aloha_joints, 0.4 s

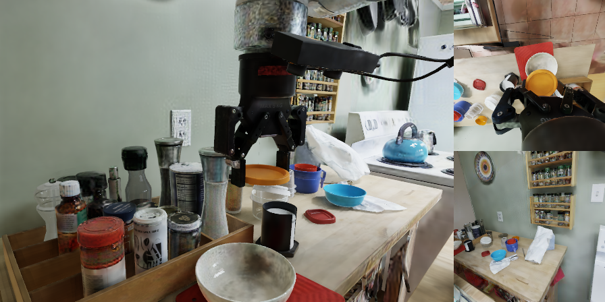R joints 25 11 37 -119 -11 128 74, 284 497 184, 2 -2 -100, 11 99 -2, 79. Camera 42 780 292, 73 -66 -19, -66 -75 3
[0.437, 0.199, 0.647, -2.072, -0.200, 2.227, 1.290, 0.90]

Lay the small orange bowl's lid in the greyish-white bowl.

[0.481, 0.364, 0.610, -2.042, -0.300, 2.327, 1.358, 0.44]
